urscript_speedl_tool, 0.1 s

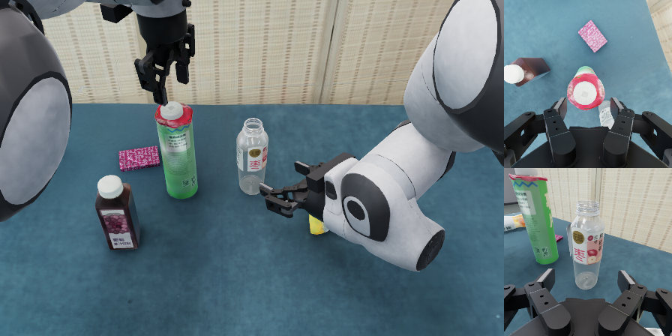R 75 667 605, -60 34 73, 77 0 64, 85. L -126 497 661, 1 100 2, 45 -2 89, 60. Camera 765, 2 73 69, 100 -3 0

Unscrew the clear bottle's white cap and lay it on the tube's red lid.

speedl(in_tool([0.000, 0.000, 0.000, 0.00, 0.00, 0.00]), a=5) # right
rq_move(0) # right
speedl(in_tool([0.001, 0.000, -0.044, 0.00, 0.03, 0.02]), a=5) # left
rq_move(77) # left
